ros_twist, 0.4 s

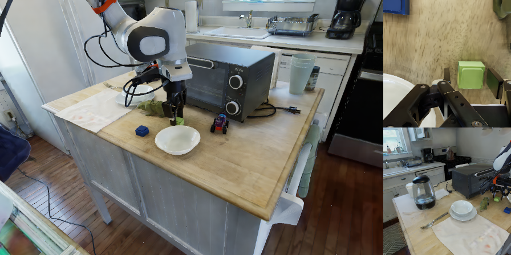R 538 -163 27, -1 1 -100, 99 15 -1, 51. Camera 22 -557 413, 70 45 -55, 52 -85 -4

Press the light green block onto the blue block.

twist: {linear: {x: 0.000, y: 0.000, z: -0.012}, angular: {x: 0.00, y: 0.01, z: -0.01}}
gripper: {position: 0.051}
